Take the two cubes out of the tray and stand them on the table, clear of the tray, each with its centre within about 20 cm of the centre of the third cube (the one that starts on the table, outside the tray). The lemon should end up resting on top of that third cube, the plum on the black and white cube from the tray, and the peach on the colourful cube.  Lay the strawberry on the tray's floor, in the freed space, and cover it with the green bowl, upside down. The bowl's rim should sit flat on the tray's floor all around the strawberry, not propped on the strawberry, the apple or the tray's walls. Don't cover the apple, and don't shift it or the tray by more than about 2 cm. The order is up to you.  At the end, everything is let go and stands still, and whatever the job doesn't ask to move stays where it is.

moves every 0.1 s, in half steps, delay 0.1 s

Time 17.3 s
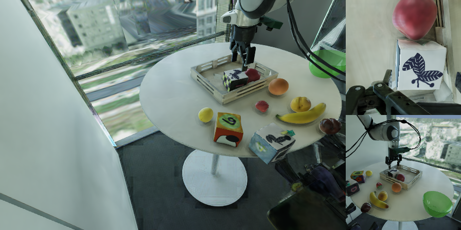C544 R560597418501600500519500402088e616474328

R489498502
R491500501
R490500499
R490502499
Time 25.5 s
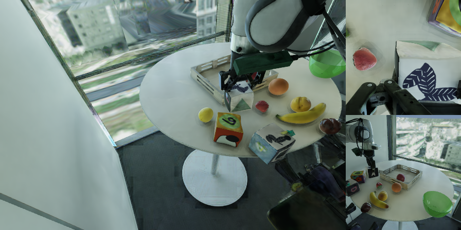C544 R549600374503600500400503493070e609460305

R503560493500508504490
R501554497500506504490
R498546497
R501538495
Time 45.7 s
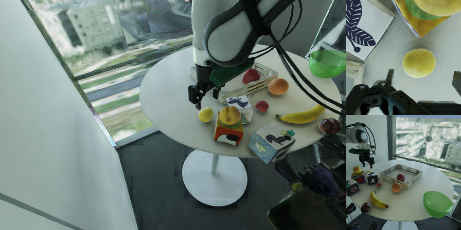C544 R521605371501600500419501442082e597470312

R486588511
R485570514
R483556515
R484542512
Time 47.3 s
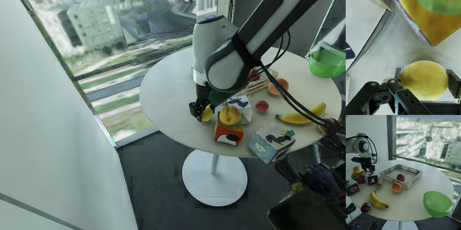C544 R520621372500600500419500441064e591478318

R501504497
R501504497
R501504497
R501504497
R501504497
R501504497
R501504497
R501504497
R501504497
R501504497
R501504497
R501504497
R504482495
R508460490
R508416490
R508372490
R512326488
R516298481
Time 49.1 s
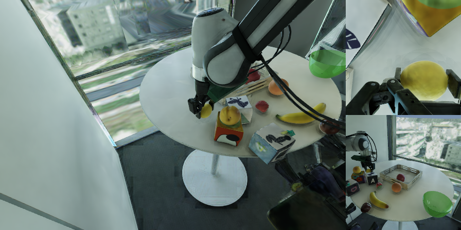C544 R519614373500600502419501441064e593475316

R532290464
R549296449493498500490
R584334419493494500490
R612370392493492500490
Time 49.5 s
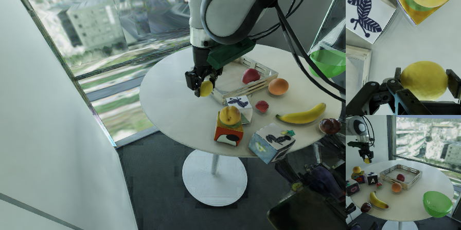C544 R519587373500600503418502442064e602464305

R634422374493490500490
R644460364493490500490
R653486358496490500490
R655500357497490502490
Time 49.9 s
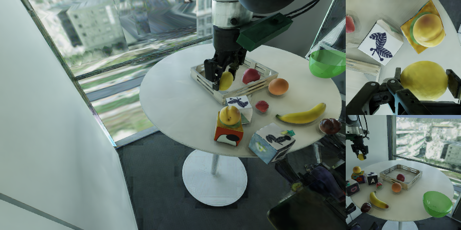C544 R533577359502600501420502440064e614454291

R648508366499490505490
R642514375500490504490
R616524397501492506490
R594536415503494505490
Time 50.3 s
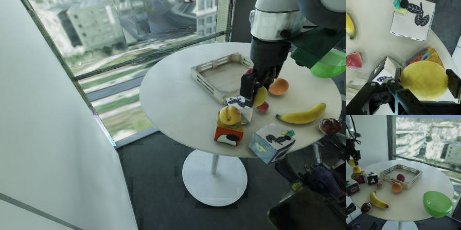C544 R551580343503600499423501437064e625450277

R565548437501496506490
R548560452500496504490
R531558467
R519556477
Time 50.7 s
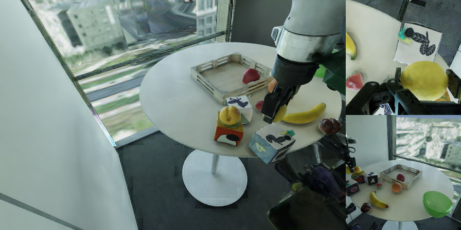C544 R560588335502600501424502436064e629450272

R511546484
R507538489
R506532491
R508530493
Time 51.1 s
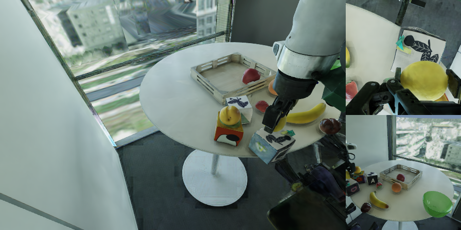C544 R561595333501600500424501435064e625450276

R510528494
R511528495
R515524493
R518520491
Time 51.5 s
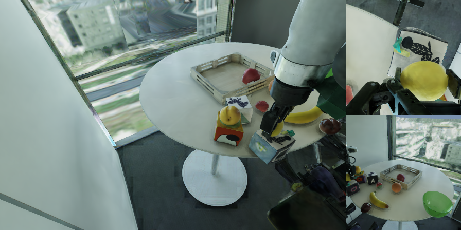C544 R561599333500600500424500435064e623450279

R519512493
R519504496
R517498497
R517496497
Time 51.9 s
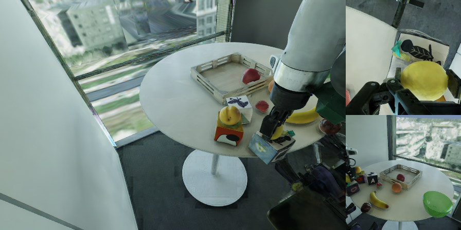C544 R561602332500600499424500435064e621451281

R517496497
R517496497
R515496498
R513494499
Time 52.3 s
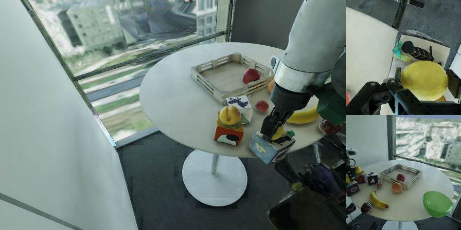C544 R562602332500600499424500435064e621451281

R509492499
R504494500
R502494499
hold
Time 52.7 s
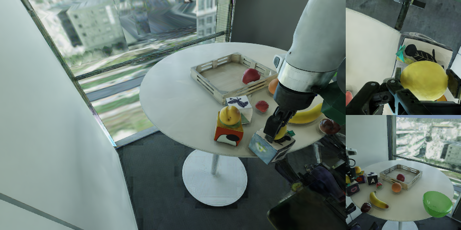C544 R563602332501600500424500435064e622451280

hold
hold
hold
hold
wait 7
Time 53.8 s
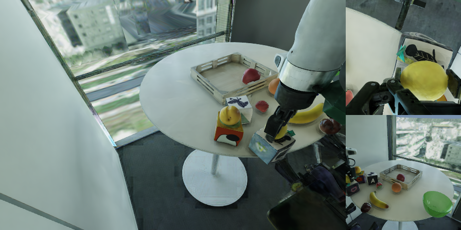C544 R564601332500600500424501435064e623450279

hold
R497502499500500500524
R497502499500500500524
R497502499500500500524
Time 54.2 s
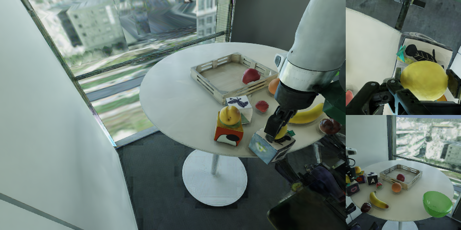C544 R563601332500600500424500435067e623450279

R497502499500500500518
R497502499500500500509
hold
hold
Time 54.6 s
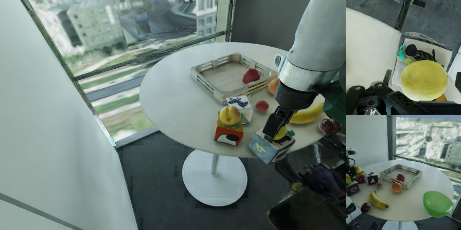C544 R563601332500600500424500435088e623450279

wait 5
R503478498
R507458496
R511426495
R518398499
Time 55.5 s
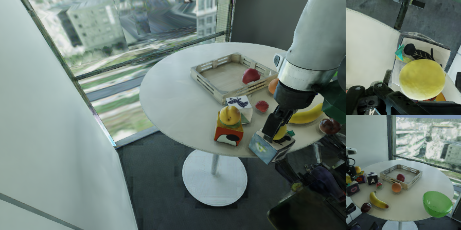C544 R563600332501600500424500435088e624450278

R546402510500498500490
R571416520499498498490
R612450535496500498504
R643482547493500497510
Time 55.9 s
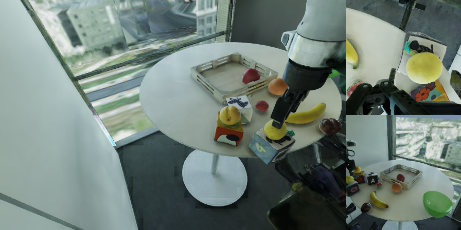C544 R567588334502600499424501435078e631450269

R671504551492500495509
R685516551493498492500
R688518548494498490490
R684516545494496490490
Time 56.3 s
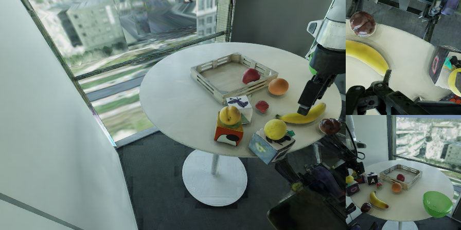C544 R588588342503600494423499436087e636450266

R660528536495496491492
R639542528496496493500
R596558516497496495500
R560570510
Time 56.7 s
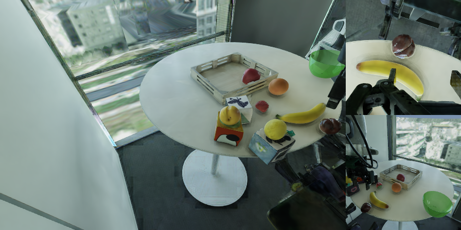C544 R610592348507599491423499436077e637450269

R533560501
R522548494
R517528494
R517514497
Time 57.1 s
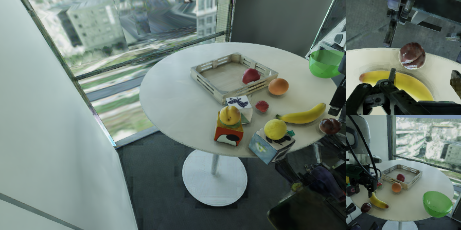C544 R614600348508599489424499436077e634449276

R516504500
R517502501
R517502501
R514502501
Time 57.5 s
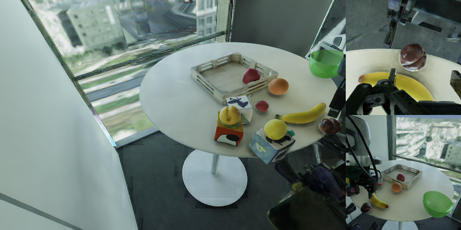C544 R615601348508599490424499435077e634450278

R511500498
R503498498
R502496499
R500496500
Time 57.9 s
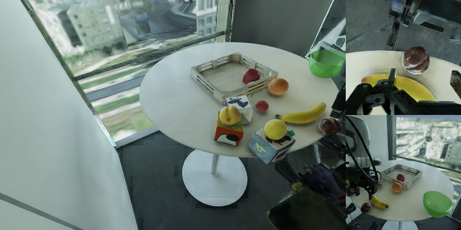C544 R617602348508599491424500435077e634450278

R500496500
hold
hold
hold
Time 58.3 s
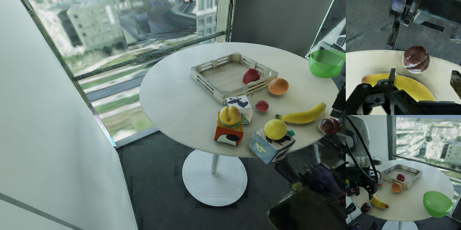C544 R616601348508599491425500434077e634450277

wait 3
R502518503
R505534504497500499500
R508556505
R510574501495500496500
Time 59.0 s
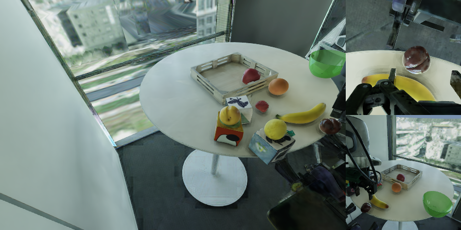C544 R617602348508599492424500434077e634450278

R508582502495500496500
R504584502495500496500
R500574504
R498564508
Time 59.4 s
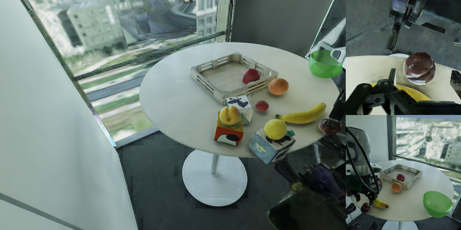C544 R618611347508599491426500433077e631451288

R497552511
R498544513
R498538508
R499534505
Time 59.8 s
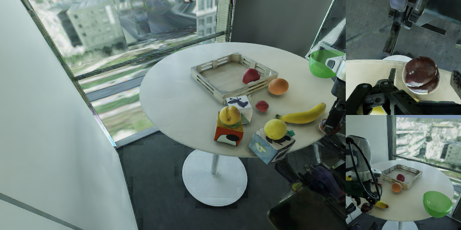C544 R618617347509599490426500433077e628453297

R498528504
R497522507
R498516508
R496514509
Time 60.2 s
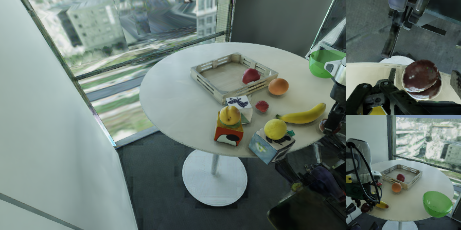C544 R619619346509599490426500433077e627454300

R496512509499506498460
R496512509499506498460
R495512508499504498460
R496510505499502498460
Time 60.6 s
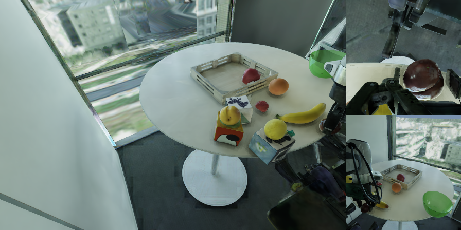C544 R619620347509599490425500434062e627455300

R497506502500500500460
R496506498500500500460
R496506498498500501460
R496506498498500501460
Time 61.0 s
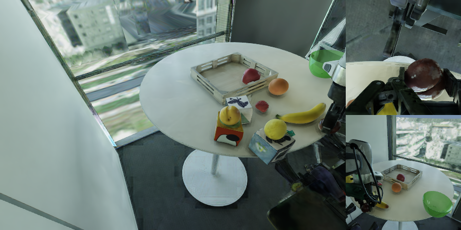C544 R619620347509599490424500435055e627455301

R496506498
R498506497
R497506495
R497506495
R497506495
R497506495
R497506495
R497506495
R497506495
R497506495
R497506495
R497506495
R498484492
R497464488
R480426494
R462390499
R417380517
R379384529
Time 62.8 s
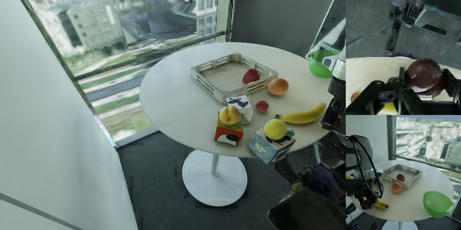C544 R617614349510599489424501435055e628453296

R350406535
R337428536
R333444538
R336452541494502501490
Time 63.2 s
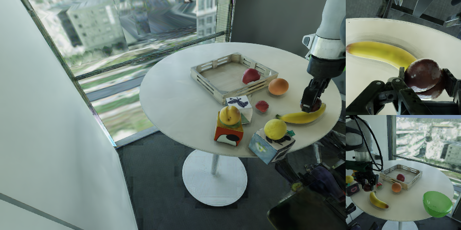C544 R597600357510599493425502434055e627451287

R333458545491502501490
R331462546491502501490
R338466545491502501490
R343468541491502501490
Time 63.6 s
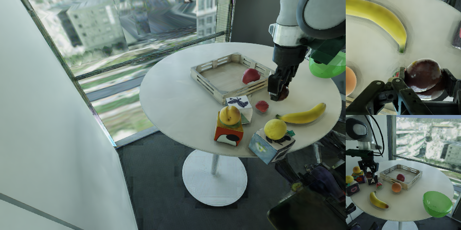C544 R575593365510599494425503434055e621453293

R361480537489502502490
R375488536489502502490
R410510522489502502490
R439526507490502499490
